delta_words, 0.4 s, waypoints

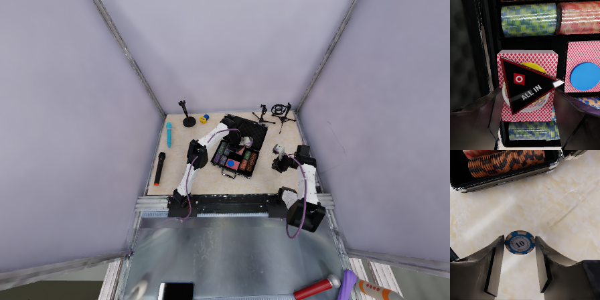R 273 850 365, -59 68 44, 60 1 80, 38. L 47 886 512, 42 89 -19, -43 2 -90, 62. Camera 978, -4 87 49, 100 4 0

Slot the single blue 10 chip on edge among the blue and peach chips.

R right 2 up 3 away 3 tipaway 0 close 6 L right 3 down 35 away 1 tipnear 1 tipleft 1 close 11
